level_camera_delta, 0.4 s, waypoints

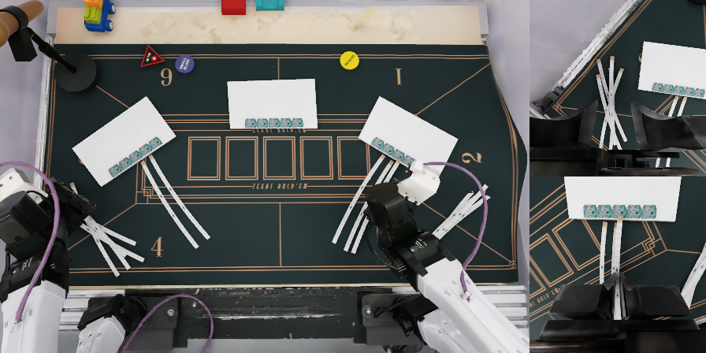R 274 774 45, 28 76 59, 86 7 -50, 8. L -423 740 19, -43 77 47, 72 -2 69, 65. Camera 813, 1 99 12, 100 -1 0

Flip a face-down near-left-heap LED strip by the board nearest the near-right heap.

R513516489495503494493 L494499499499497501499
